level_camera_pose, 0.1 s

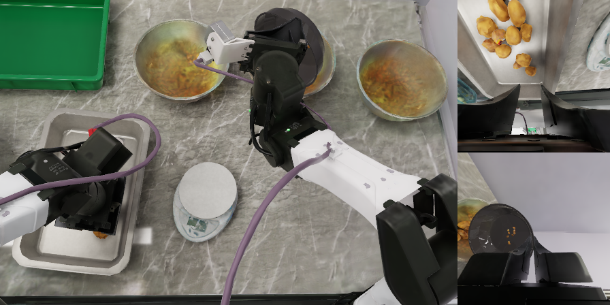R 151 602 478, 5 7 100, 10 -99 6, 4. L -173 779 171, 1 99 15, 99 1 -14, 46. Camera 848, 7 93 37, 100 -8 0
R538650369505507600510401506004 L457695293501599515599501486046

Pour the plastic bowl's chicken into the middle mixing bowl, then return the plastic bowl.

R534653355499534594539414532000 L457695293501599515599501486047
